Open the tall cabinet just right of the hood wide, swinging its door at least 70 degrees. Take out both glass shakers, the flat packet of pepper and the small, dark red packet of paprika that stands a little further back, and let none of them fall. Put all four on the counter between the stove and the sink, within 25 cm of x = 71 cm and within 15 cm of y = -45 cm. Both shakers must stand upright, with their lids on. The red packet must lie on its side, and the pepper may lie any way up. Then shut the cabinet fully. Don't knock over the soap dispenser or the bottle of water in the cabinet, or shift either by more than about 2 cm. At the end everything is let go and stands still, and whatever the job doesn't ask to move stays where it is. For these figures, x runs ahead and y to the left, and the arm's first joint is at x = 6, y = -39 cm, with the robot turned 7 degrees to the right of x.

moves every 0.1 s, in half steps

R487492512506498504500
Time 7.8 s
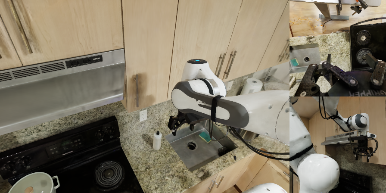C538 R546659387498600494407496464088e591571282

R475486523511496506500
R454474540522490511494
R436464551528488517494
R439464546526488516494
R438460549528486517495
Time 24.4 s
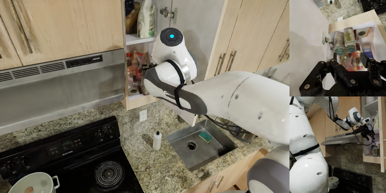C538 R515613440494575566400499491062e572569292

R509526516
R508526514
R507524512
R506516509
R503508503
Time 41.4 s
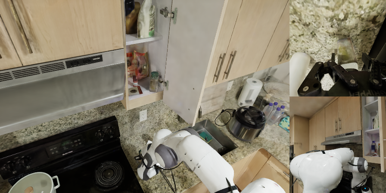C538 R499805452481588543407498462070e539662371

hold
hold
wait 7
R503476492
R506454487
R512410476
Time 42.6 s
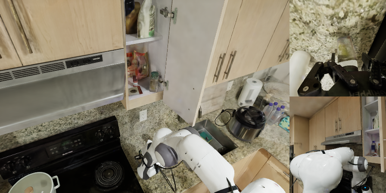C538 R499802452481588543408498462070e539658371

R516372465499498498500
R522344452496494495500
R529328443493492494500
R528368446493494494500
R535368441491494495500
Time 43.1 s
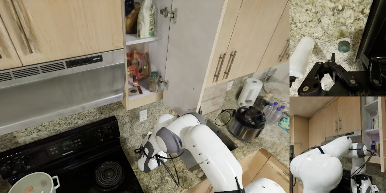C538 R500778449481589542409500458070e539634370

R537368436491494493500
R539354435491492493500
R541338436491490493500
R535374447491494495500
R537372447491494493500
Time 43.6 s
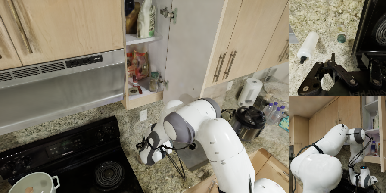C538 R503755442481591538411501453070e545610363

R536368445491494493500
R533354444491492493500
R535336443491492495500
R537326447491496495500
R538322450494500496500
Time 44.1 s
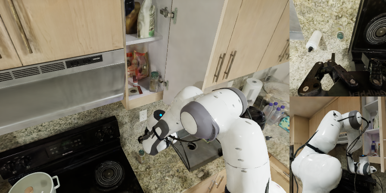C538 R507729435483593532414502449070e555589349

R538324459496508495500
R533326465497512497500
R531328475499522498500
R526330483502532499500
R520332496504542500500
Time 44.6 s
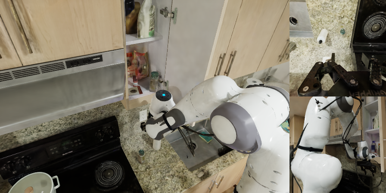C538 R512697432488594533411505455070e568574329

R517334504505548502500
R511336517508556503500
R507338529509560505500
R504342537510562504500
R499346541510562504500
